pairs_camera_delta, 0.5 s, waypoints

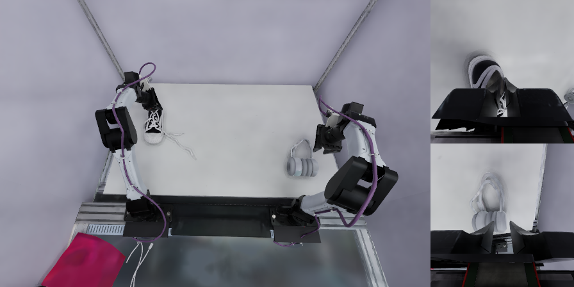R 453 26 811, 6 22 97, 98 18 -11, 40. L -299 -194 1009, 35 -7 94, 91 -22 -35, 9. Camera 851, -1 -49 -87

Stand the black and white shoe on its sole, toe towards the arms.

R: position x=+0 y=+0 z=+0 grip=+1 | L: position x=+5 y=-5 z=-1 rotation rx=+1.8 ry=+2.2 rz=+1.1 grip=+24
